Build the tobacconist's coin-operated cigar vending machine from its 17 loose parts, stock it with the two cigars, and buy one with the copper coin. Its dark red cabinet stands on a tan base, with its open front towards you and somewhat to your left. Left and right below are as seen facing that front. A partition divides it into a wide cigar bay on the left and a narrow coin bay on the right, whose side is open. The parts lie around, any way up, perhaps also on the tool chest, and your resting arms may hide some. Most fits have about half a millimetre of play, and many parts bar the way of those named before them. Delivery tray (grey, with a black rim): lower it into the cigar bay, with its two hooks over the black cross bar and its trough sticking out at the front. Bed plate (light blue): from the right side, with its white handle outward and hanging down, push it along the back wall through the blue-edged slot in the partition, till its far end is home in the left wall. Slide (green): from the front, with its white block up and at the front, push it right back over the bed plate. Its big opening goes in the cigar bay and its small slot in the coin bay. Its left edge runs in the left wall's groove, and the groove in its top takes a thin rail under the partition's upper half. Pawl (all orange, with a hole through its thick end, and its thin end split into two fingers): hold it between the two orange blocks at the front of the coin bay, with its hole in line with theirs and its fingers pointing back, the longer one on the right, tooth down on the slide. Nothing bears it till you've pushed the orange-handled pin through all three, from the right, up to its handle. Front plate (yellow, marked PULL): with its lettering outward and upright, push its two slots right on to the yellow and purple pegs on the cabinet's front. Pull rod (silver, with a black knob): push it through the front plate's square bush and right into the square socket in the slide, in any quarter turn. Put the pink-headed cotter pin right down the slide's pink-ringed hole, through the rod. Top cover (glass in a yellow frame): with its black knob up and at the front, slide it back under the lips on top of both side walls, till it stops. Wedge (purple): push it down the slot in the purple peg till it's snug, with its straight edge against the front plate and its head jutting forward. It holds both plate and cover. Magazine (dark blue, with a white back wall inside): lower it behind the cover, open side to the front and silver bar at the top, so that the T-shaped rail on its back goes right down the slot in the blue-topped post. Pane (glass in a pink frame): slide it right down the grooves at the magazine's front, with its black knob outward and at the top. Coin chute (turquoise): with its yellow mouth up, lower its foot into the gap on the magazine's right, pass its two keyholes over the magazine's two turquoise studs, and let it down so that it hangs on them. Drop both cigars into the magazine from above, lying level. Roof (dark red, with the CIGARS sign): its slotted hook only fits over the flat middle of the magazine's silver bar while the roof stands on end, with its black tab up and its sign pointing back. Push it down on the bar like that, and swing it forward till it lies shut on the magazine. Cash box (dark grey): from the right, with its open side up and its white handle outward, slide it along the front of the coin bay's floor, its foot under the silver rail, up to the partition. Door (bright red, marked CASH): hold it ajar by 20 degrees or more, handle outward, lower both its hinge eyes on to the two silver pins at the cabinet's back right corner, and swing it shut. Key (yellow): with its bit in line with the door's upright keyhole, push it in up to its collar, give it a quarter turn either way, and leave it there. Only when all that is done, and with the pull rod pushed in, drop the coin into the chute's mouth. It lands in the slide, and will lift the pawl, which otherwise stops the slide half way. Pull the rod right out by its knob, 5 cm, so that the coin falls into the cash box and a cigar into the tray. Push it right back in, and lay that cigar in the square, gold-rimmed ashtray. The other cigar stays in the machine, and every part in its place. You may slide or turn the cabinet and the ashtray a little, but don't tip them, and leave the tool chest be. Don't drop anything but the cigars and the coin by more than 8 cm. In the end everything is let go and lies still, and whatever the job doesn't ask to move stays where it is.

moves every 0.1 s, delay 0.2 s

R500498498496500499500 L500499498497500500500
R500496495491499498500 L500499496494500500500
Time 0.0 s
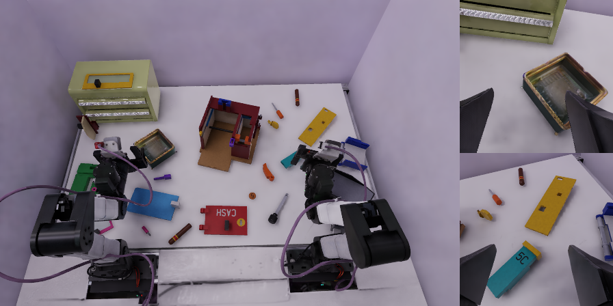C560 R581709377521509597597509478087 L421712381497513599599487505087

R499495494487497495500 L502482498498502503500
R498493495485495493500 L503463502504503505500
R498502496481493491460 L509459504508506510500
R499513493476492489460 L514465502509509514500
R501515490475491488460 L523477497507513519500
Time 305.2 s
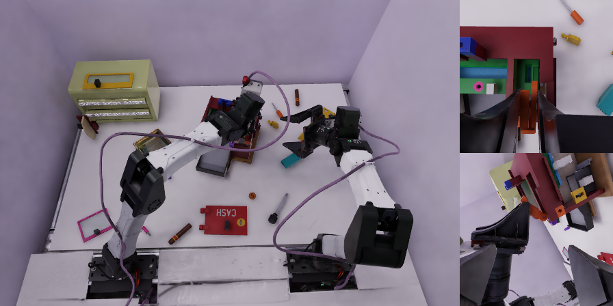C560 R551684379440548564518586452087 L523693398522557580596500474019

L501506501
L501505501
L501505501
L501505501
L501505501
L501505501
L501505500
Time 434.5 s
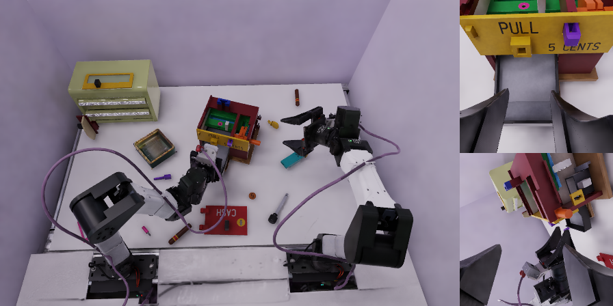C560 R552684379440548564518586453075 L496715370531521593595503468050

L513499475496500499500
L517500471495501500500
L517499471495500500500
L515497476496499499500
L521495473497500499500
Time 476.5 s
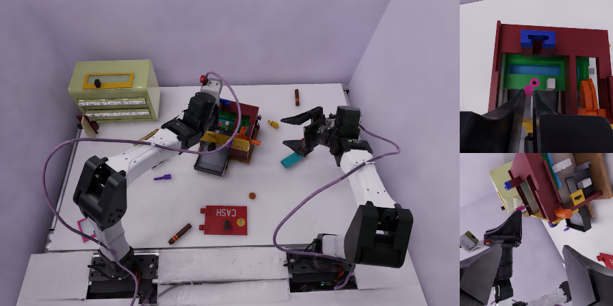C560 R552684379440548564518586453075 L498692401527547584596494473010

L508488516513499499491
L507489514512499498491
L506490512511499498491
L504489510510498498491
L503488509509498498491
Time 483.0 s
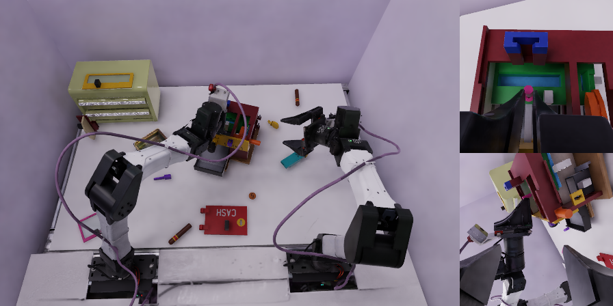C560 R552684379440548564518586453075 L502699405527540588596499471010

L496511500
L496511500
L496510500
L498506500
L498506499
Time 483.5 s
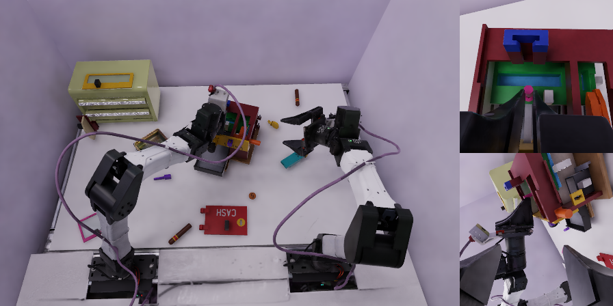C560 R552684379440548564518586453075 L502700405527539588596499471010

L498506499
L498506499
L498506499
L498506499
L498506499
L498506499
L498506499
L498506499
L499504498
L500503497
L499502496
L498500496
L497502496
L497503496
L497503495
L497503494
L496503493
L495503492
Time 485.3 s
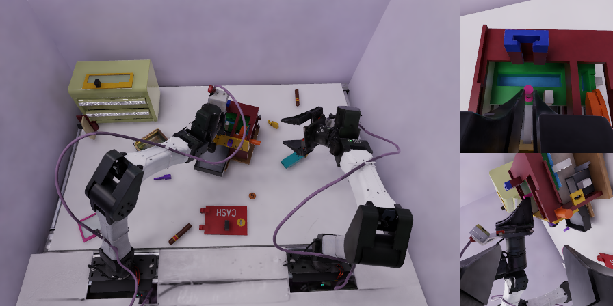C560 R552684379440548564518586453075 L502700405527538588596499471010

L496503492
L496503492497500502491
L496503495497500502491
L496500498498500502491
L497500500
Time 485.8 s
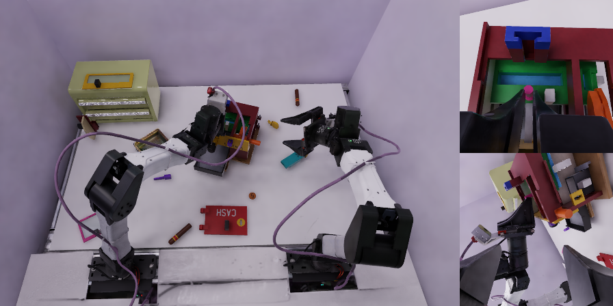C560 R552684379440548564518586453075 L501701405527538589596498472010

L498500501
L500500502
L500500503
L500500503
L500499503
L501496501
L502495500
L501495499
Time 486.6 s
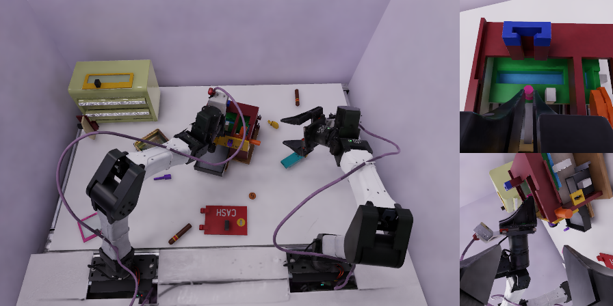C560 R552684379440548564518586453075 L501702405526539588596499472010

L501496498
L500496499
L500496499
L499496499
L500496499
L499496500
L499496500
L499496500
L500496499
L500496499
L500496500
L500496500
L500496500
L500496500
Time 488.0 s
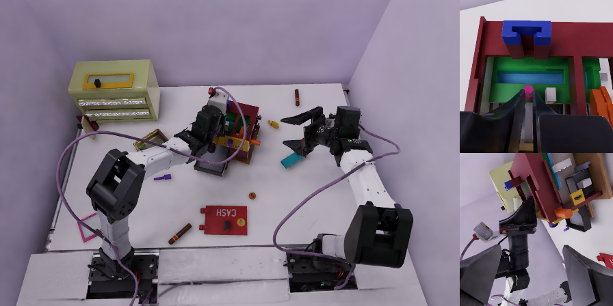C560 R552684379440548564518586453075 L501703405526541588596500472010

L500496500
L500496500
L500498500
L500499501503500499491
L500501501504500498491
L500502501505500498491
L500504501505500498491
L500503501506500498491
L500504502507499498491
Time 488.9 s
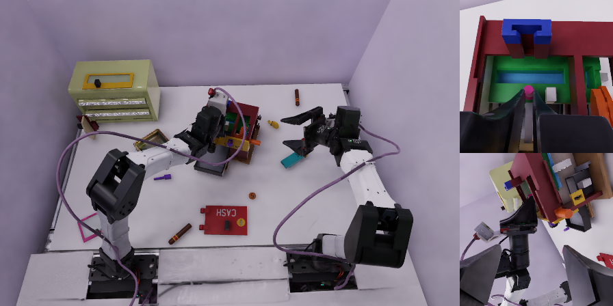C560 R552684379440548564518586453075 L501703405526539588596499472010

L500504502507499499491
L500504502506499499491
L500504501504499500491
L500504501503500500491
L500504501
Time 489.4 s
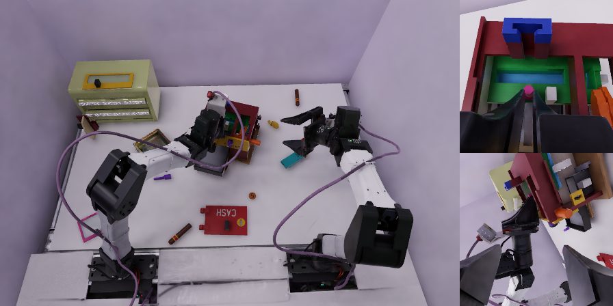C560 R552684379440548564518586453075 L501703405527535590596499472010

L500504501
L500504501
L500504502
L500504502
L500504502
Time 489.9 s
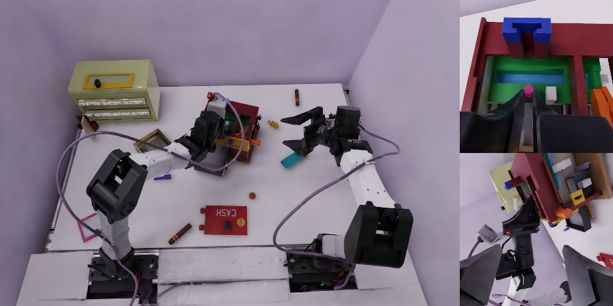C560 R552684379440548564518586453075 L501703405527534590596499472010

L500504502
L501504501
L501504501
L501504501
L500504502
L500504502
L500502501
L500500500
L500500500501500500514
L500500501501500500506
L500500501500500500505
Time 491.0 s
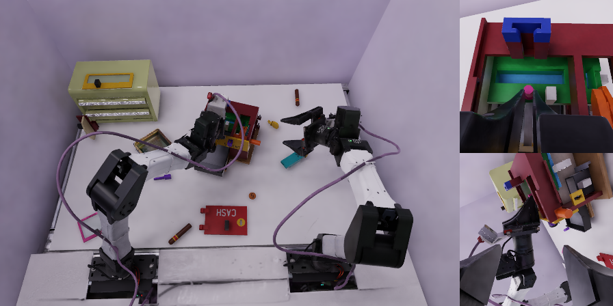C560 R552684379440548564518586453075 L501703405527533590596499472010

hold
L499503500
L499503499
L499503499
L499503499
L500503499
L500503499
L500502499
hold
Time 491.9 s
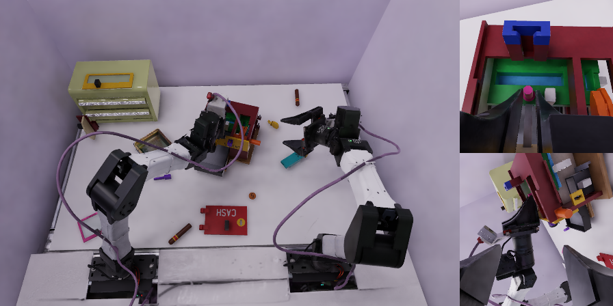C560 R552684379440548564518586453075 L501703405527532591596499472015

hold
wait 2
L498497493
L495495485
L492494478499499500500
L489493471499499501500
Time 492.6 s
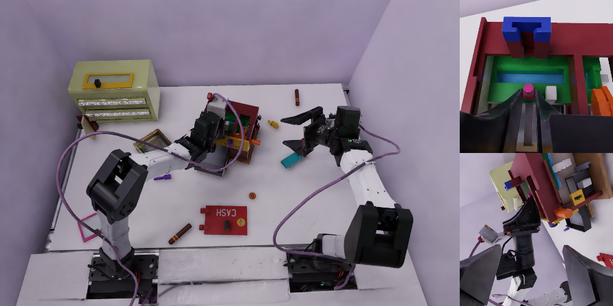C560 R552684379440548564518586453075 L501704405527533590596499472015

L489490473
L489489478
L487488486498498501522
L485486491499497500522
L484484494499497500517
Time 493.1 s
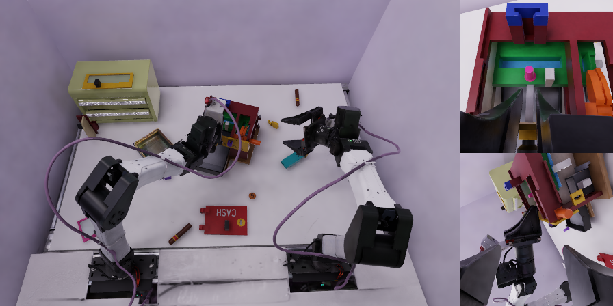C560 R552684379440548564518586453075 L499701398527535590596500471018

L484481496500497499500
L483480497500497499500
L481478500500497499500
L478476502499497499500
L476473503
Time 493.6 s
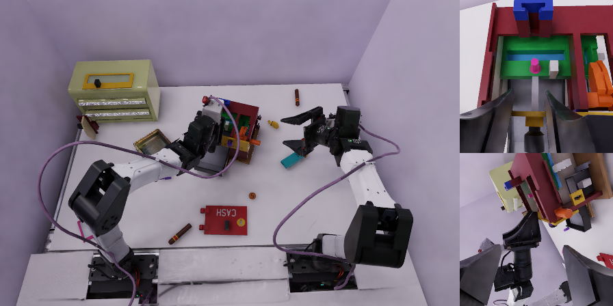C560 R552684379440548564518586453075 L496699395526538589596502471037

L472467506499498499500
L468464507
L462463510499498499500
L458465511499498499500
L463471509
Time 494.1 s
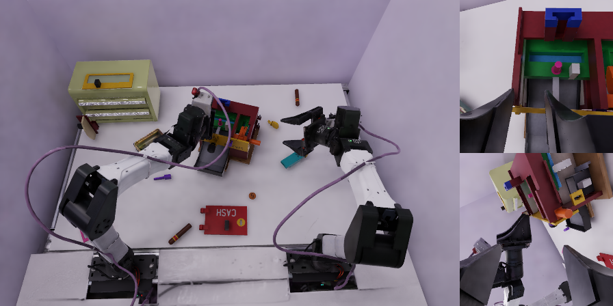C560 R552684379440548564518586453075 L486693398522542588597502475037

L462475508499499499500
L462477507499499499500
L459475509499498499500
L455473511
L455473510501498499500
